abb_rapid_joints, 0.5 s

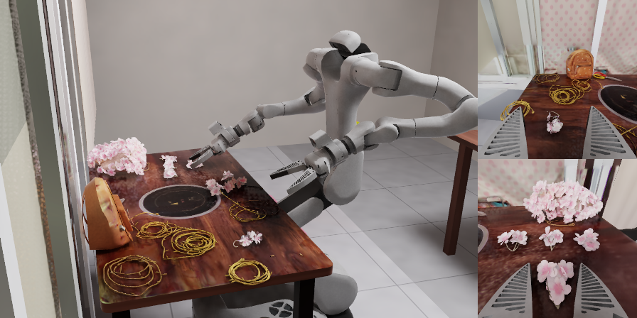R joints -127 -35 22 -127 52 -30 -21, 469 -451 27, 82 -17 -55, -21 -98 -1, 86. L joints 163 31 -19 -165 -34 16 26, 358 265 190, 92 1 -39, 1 -100 0, 119. Camera 993 1630 821, -32 -88 -34, -94 34 0
T_ROB_R: MoveAbsJ [-127.5,-35.0,22.3,-126.8,52.0,-30.3,-20.6], vmax, fine, tool0;
T_ROB_R: g_MoveTo 86.1;
T_ROB_L: MoveAbsJ [163.4,31.1,-18.8,-164.6,-33.9,15.7,26.3], vmax, fine, tool0;
T_ROB_L: g_MoveTo 119.0;

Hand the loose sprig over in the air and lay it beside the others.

T_ROB_R: MoveAbsJ [-130.6,-37.2,30.4,-137.1,59.6,-38.6,-21.8], vmax, fine, tool0;
T_ROB_R: g_MoveTo 87.5;
T_ROB_L: MoveAbsJ [136.7,35.9,-17.9,-157.2,-57.9,41.7,37.8], vmax, fine, tool0;
T_ROB_L: g_MoveTo 89.3;
